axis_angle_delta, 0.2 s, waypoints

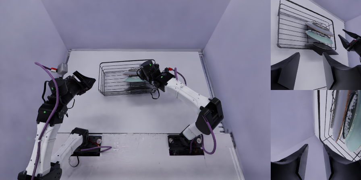R 375 -45 249, 81 9 -58, -58 0 -82, 29. L 232 225 329, 90 -28 -34, 0 -77 64, 45. Camera -177 -7 962, 49 0 -87, 0 -100 0

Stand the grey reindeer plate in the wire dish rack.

right position: -4.6 -2.6 1.8; rotation: -0.86 0.27 0.43 8.3; gripper: 2.9
left position: 0.0 0.0 0.0; rotation: 0.43 -0.24 -0.87 0.1; gripper: 4.4
